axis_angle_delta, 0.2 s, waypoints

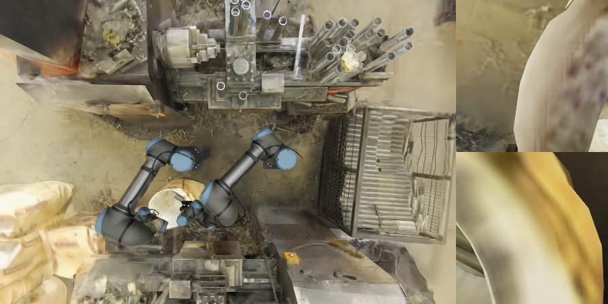R -420 351 609, 1 -1 -100, -7 -100 1, 54. L -483 674 624, 1 0 -100, 34 -94 0, 40. Camera 84 42 2112, -4 -1 -100, -2 -100 1

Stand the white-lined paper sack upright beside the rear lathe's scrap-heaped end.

right position: -0.6 5.4 -0.4; rotation: 0.09 0.03 -1.00 4.5; gripper: 1.4
left position: -0.5 5.2 -0.6; rotation: -0.04 -0.03 -1.00 3.9; gripper: 0.0
